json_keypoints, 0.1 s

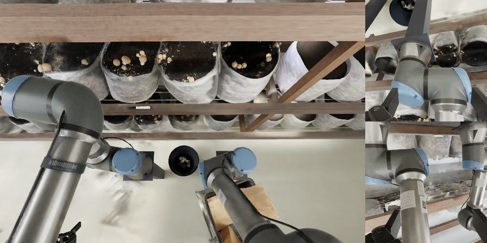R -387 -210 1178, 90 44 -4, -44 90 6, 88. L -211 406 1270, 54 -21 -81, 26 96 -7, 87. Camera -103 13 1931, 35 0 -94, -1 -100 0
{"right": {"points": [-494.5, -262.9, 1183.5, -363.3, -258.4, 1175.0, -410.3, -161.8, 1181.5]}, "left": {"points": [-276.6, 430.7, 1367.5, -197.4, 457.4, 1266.0, -225.5, 354.0, 1273.8]}}

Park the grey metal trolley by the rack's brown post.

{"right": {"points": [-481.1, -175.8, 1183.4, -349.6, -176.1, 1186.7, -393.8, -78.7, 1199.1]}, "left": {"points": [-276.4, 430.9, 1367.4, -197.1, 457.5, 1265.9, -225.5, 354.0, 1273.7]}}
